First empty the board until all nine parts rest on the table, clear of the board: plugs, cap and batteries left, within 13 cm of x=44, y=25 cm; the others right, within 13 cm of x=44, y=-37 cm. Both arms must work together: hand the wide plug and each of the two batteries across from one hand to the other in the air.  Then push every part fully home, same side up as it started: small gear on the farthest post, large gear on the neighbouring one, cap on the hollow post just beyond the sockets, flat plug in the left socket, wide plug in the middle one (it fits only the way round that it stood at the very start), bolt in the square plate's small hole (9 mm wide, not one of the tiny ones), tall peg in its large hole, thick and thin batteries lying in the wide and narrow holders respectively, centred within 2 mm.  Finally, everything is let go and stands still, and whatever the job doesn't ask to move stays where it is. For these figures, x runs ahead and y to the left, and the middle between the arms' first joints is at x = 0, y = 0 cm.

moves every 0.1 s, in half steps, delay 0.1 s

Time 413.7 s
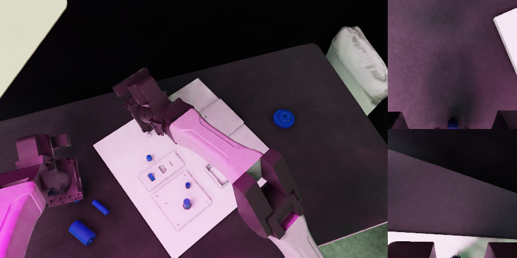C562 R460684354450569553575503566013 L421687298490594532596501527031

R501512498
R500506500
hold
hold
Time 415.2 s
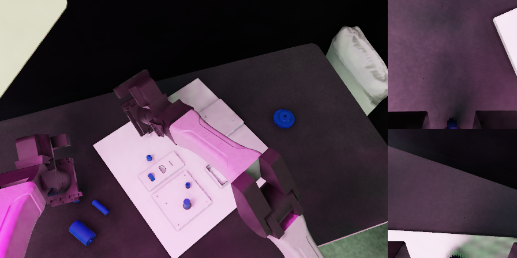C562 R461686354451569553575503566054 L421687298490594532596501527010

R500464500 L500500500500500500491
R499442502 L500500500500500500491
R527418503500506500500 L502476501
R554406503500510500500 L504452501
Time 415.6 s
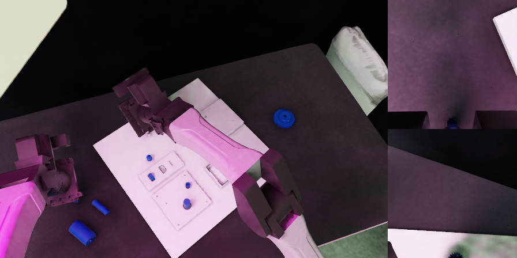C562 R460682354451569553575503566051 L421687297490594532596501527010

R608430494497520497500 L547436518500490500491
R653434496496528499500 L590430534502482501491
R679442507499536502500 L635444543500472500491
R675444525509538505500 L668462546499466497491
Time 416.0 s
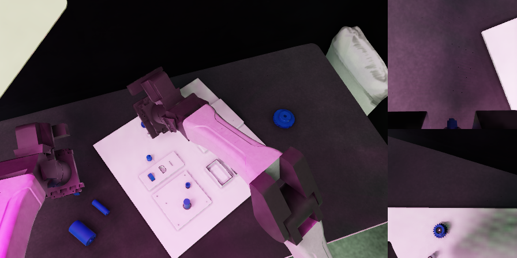C562 R480681350461577550581504559051 L430676303489593534595500531010

R663450529513538506500 L662480539494460498491
R655456522513536506500 L644502536490454499491
R651458521513534506500 L621522528485454499491
R656456520513534504500 L609528520483454501491
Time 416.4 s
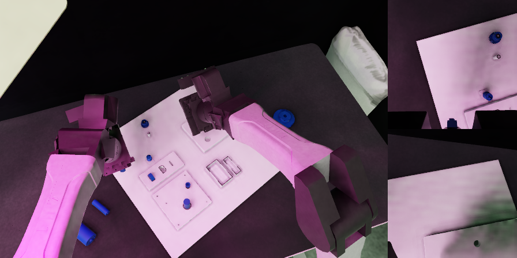C562 R508683351472579554591503542051 L459668313487592536590496542010

R657456521513534504500 L592532514484458503491
R657458521512534502500 L584532513486462504491
R648460518512532502500 L561552501487470506491
R638464515511528499500 L544570494487476506491
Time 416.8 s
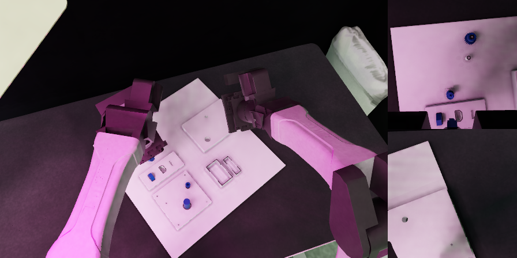C562 R535683352484580557597503523051 L473668319483593533583495556010

R623466510511524499500 L517582487485484506491
R613466508511520499500 L505584491487488506491
R597468507511516497500 L498578493489492507491
R586468508511514497500 L498570499494494506491
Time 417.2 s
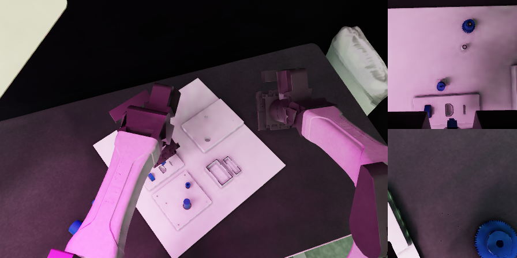C562 R555685352493582557600502508051 L476674317481594528580498560010

R567468508511510497500 L501556504496496505491
R554468510513506498500 L502546507
R533472509513502500500 L502538507
R518478508513500500500 L500538506
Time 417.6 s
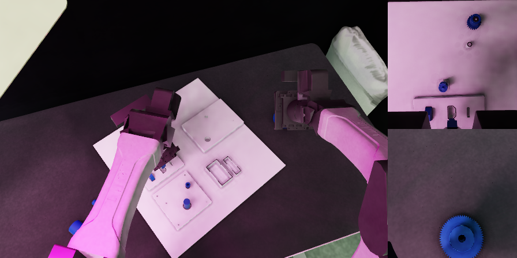C562 R564686352497582557600502502051 L476676317481594527579499561010

R508474509513498500500 L501540504
R503472509513498500500 L501540504
R503470509513498500500 L502538501
R504470508511498499500 L501528498
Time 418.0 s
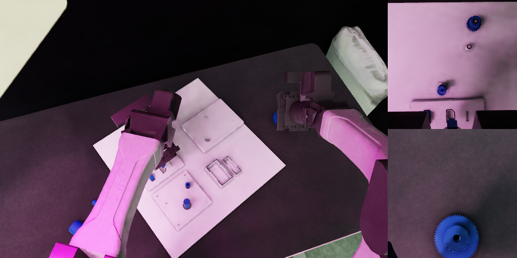C562 R565687352497581558600502503051 L476679317479594527579500562010

R504470506511498499500 L499514497
R504470506511498499500
R504470506511500499500 L501494503
R506472508509500499500 L502494501
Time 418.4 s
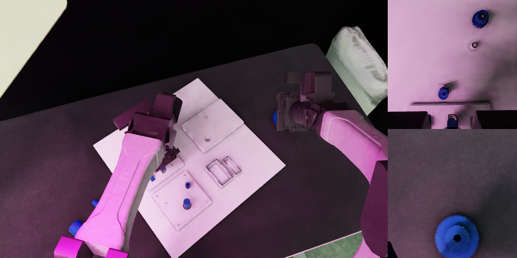C562 R565685352496580559600502503051 L476681317478594525578501562010

R504480508506500500500 L500494500
R503494503 L500494500
L500494500
L500494500
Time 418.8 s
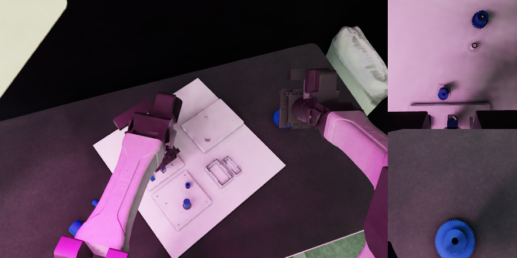C562 R565682353497578562600502503051 L476681317478594525578501562010

L500494500
L500494500
L502494501
R497508514 L503496499501498498491
R496512530 L503498499501496498491
R494518542 L501498498501494496491
R493528546 L503498499503492497491
R496540526 L503500497501494496491
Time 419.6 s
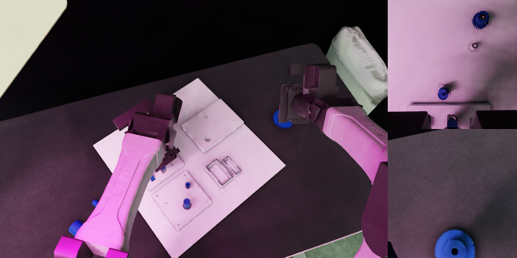C562 R565682359496577564600502504051 L476682317478594525577501564010

R496542513 L503496499
R496532505 L503492503
R496524507 L504492501
R496520507 L504494501
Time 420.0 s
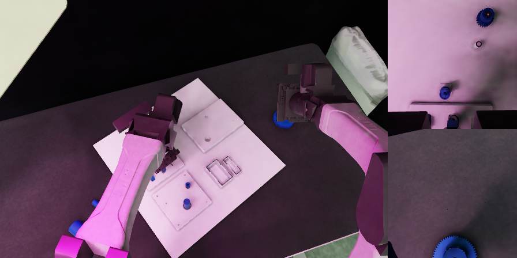C562 R565685359496578562600502504051 L476683317478594524576501565010

R496522505 L502494501
R496522505 L503490503
R496522505 L503490503
R495520503 L504490501
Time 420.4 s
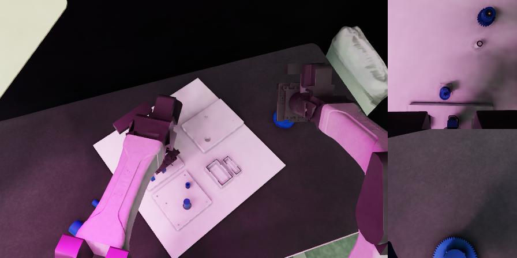C562 R565686360496578562600502504051 L476683317478594524576501565010

R497510503 L504492501
R496498505 L502496501
R499498504
R499498504 L498506499
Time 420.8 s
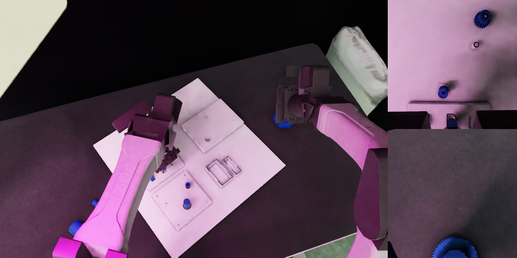C562 R565688360497579561600502504051 L476682317479594526576499565010

L499508497
L501506498
L501506498
L500504500
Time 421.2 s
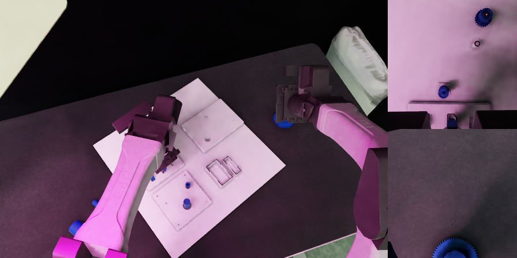C562 R565688360497579561600502504051 L476682317479594525576499565010

L499504502
L500504500
L500504500
L500506500
L498506499
L500506500
L500506500
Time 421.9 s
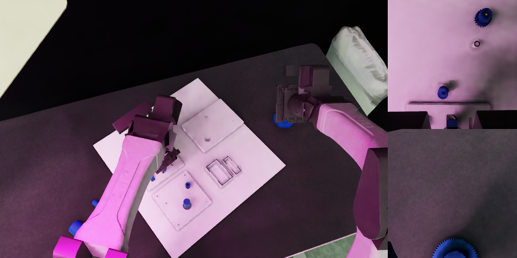C562 R565688360497579562600502504051 L476683317479594526576499565010

L500506500
L500506500
L500508500
L500508500
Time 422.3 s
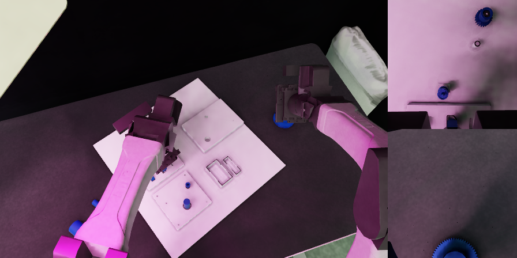C562 R565688360497579562600502503051 L476683317479594526576499565010

L498506499
L498506499
L498506499
L501506498
L501506498
L501506498
L498504499
L498506499
L498504499
L501504498
L501504498
L501504498
L498504499
L500492500
L502478501501500498491
L503470499
L501460498
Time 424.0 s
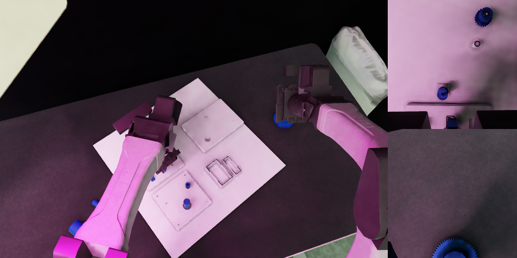C562 R565688360497579562600502503051 L476683317479594526576499565010

L503462499
L502468501
L503480499
L503486499
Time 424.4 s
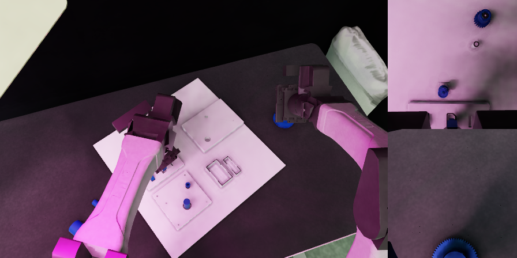C562 R565688360497579562600502503051 L476682317479594526576499565010

L503490499
L503492499
L502492501
L503488503
L504484506
L504484506
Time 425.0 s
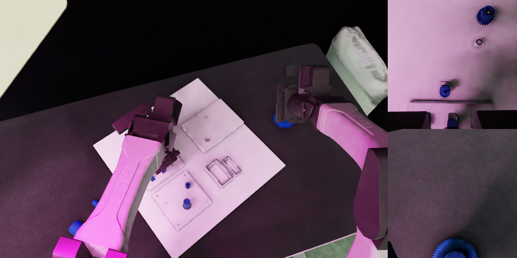C562 R565688360497579562600502503051 L476683316479595525576500565010

L504486506
L503484505
L503486505
L503486505
L503486505
L501486504
L499490502
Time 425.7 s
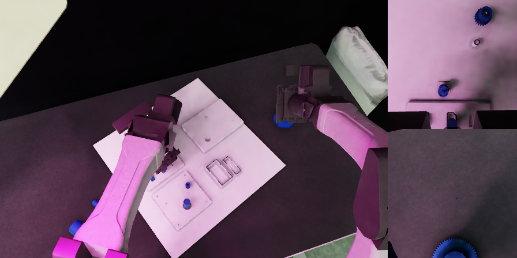C562 R565688360497579562600502503051 L476682317480595525576499565010

L500492500
L501494498
L499494497
L499496497
hold
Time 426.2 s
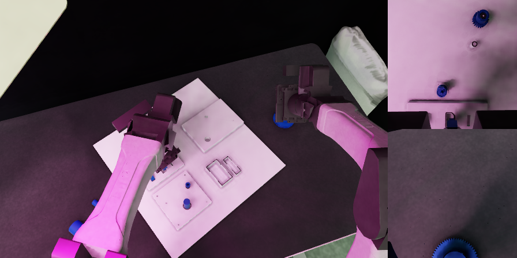C562 R565688360497579562600502503051 L477681317480594526576498565010

hold
L499506497
L499506497
L499506497
L499506497
L491492501498504506491
L482482504497510508491
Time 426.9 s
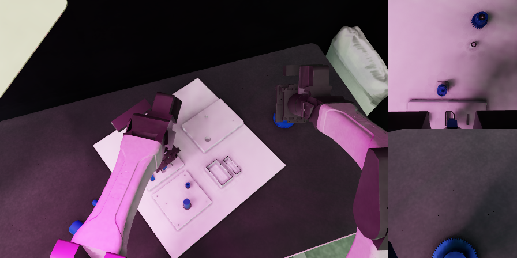C562 R565688360497579562600502503051 L477680317480594526576498565010

L482480504499508508491
L482492503497508508491
L485514495495504509491
L489520494496502507491
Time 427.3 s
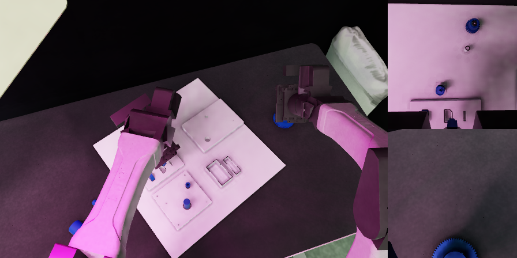C562 R565688360497579562600502503051 L476676318480594528578498563010

L492524497496502507491
L497530497496502505491
L497532497496502505491
L497534497496502505491
L495528503
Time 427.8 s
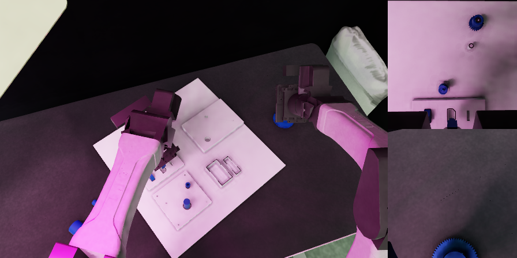C562 R565688360497579562600502503051 L476678316480594526578499563010

L496522507
L496520507
L494520504
L494520504
L494520504
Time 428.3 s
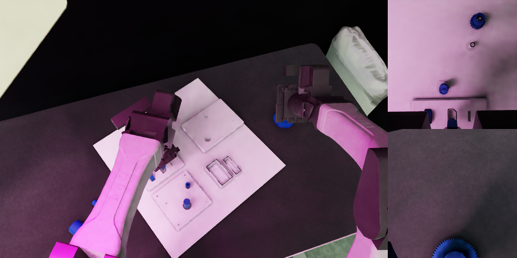C562 R565688360497579562600502503051 L476678317479594527578499563010

L494518504
L497514503
L497514501
L498514499
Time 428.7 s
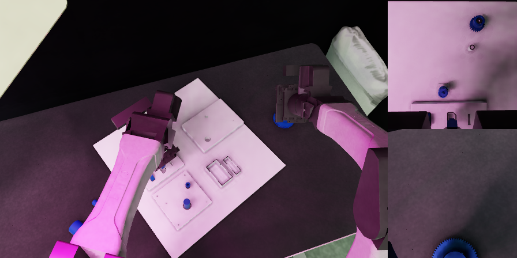C562 R565688360497579562600502503051 L476679317479594528578499563010

L499514497
L499512497
L499512497
L501508498
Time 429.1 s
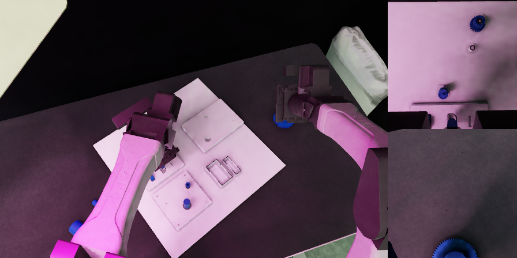C562 R565688360497579562600502503051 L475680317478594527578500562010

L501504498
hold
hold
hold
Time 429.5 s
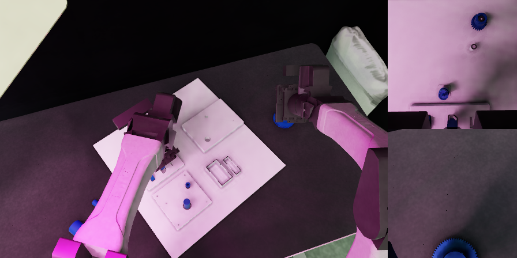C562 R565688360497579562600502503051 L475681317478594526578501562010

L501488498
L501480498
L503478499
L503474499
L502482501
L503492499
L501500496
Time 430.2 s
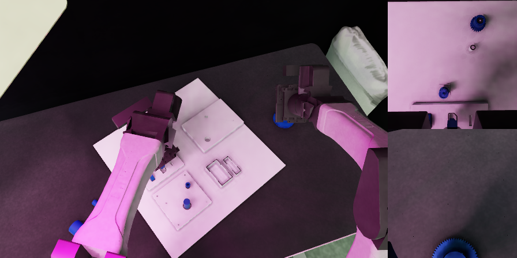C562 R565688360497579562600502503051 L475679317478594527578501562010

L501504496
L501508496
L502506501
L504500506
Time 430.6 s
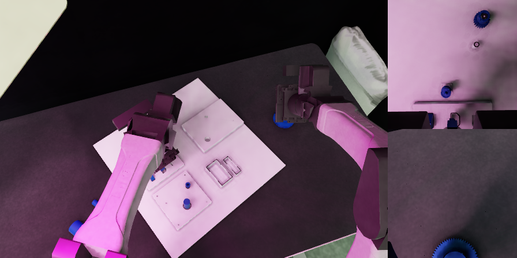C562 R565688360497579562600502503051 L475681316477594525578502562010

L504496506
L504494506
L503494503
L503492503
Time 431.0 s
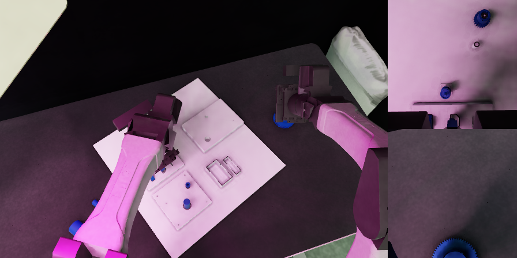C562 R565688360497579562600502503051 L475682317478594526578501562010

L503492503
L503492503
L503492503
L504494501
L504494501
L502494501
L502494501
L502494501
L500494500
L502496501
L502498501501496498491
hold
L502498501503494497491
L502500501503494499491
hold
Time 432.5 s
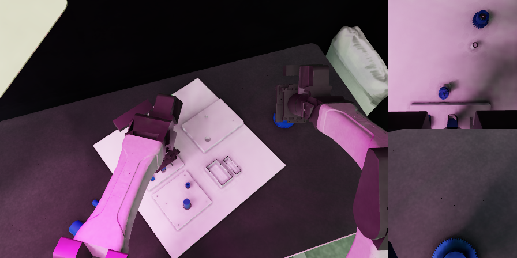C562 R565688360497579562600502503051 L476683317478594525577501563010

L501492503
L501492503
L499494502
L499494502
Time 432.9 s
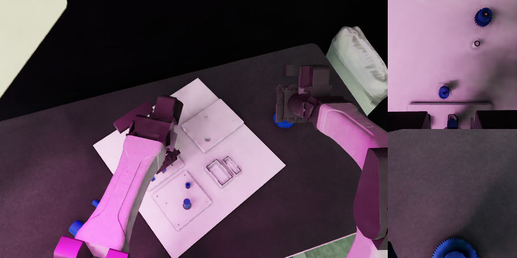C562 R565688360497579562600502503051 L476683317478594526577501564010

L499496502
L499496502
hold
L500500500
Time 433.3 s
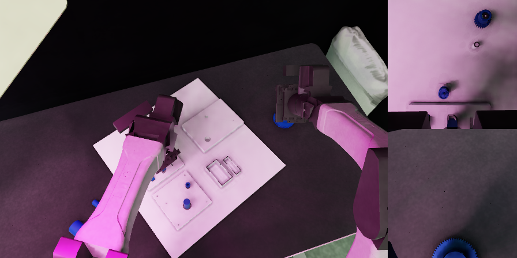C562 R565688360497579562600502503051 L476682317478594526576500565010

hold
L498502499
hold
L500502500
L500504500
hold
